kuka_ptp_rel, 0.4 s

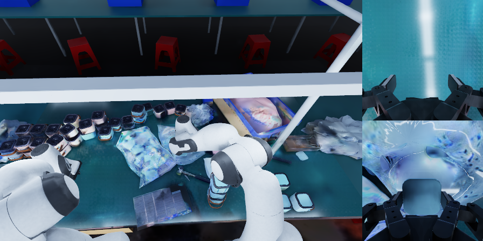R joints 18 35 6 -108 -7 143 -16, 583 -40 58, 2 0 -100, 0 -100 0, 61. L joints 15 -2 21 -147 1 146 85, 361 561 140, 0 -1 -100, -100 7 0, 85. Camera -61 11 1114, 65 -4 -76, -5 -100 1

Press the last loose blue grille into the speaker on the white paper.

R: PTP_REL {A1 -0.67, A2 -2.71, A3 0.31, A4 -3.16, A5 0.20, A6 0.41, A7 -0.37}
R: GRIP(40.1)
L: GRIP(84.8)
